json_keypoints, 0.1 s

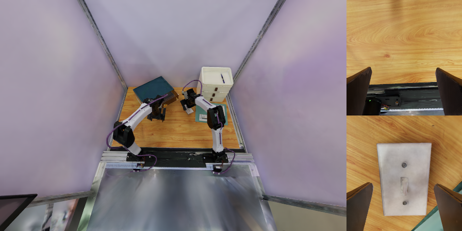R 467 -106 47, 41 24 -88, 51 -86 0, 85. L 272 168 145, 24 -1 -97, -8 -100 -1, 85. Camera -158 25 954, 50 1 -86, 2 -100 0
{"right": {"points": [417.6, -134.6, 152.6, 440.4, -60.5, 47.1, 493.3, -150.7, 47.1]}, "left": {"points": [243.9, 169.1, 261.7, 267.9, 115.3, 144.7, 276.9, 220.3, 145.7]}}

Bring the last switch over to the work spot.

{"right": {"points": [417.1, -135.0, 139.4, 440.1, -60.3, 34.2, 493.2, -151.4, 34.0]}, "left": {"points": [243.8, 169.2, 261.5, 267.7, 115.5, 144.4, 276.7, 220.5, 145.5]}}
